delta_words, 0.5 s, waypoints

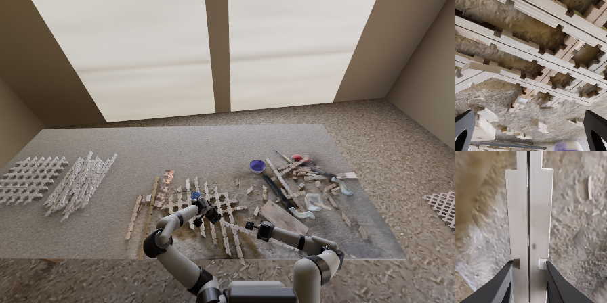R 172 1169 410, -2 100 3, 34 -2 94, 25. L -114 1098 521, 30 92 24, -63 0 77, 87. Camera 1239, -2 72 69, 100 3 0

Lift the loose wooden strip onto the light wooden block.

R right 48 down 15 near 29 cw 14 tipleft 1 close 25 L right 0 close 1
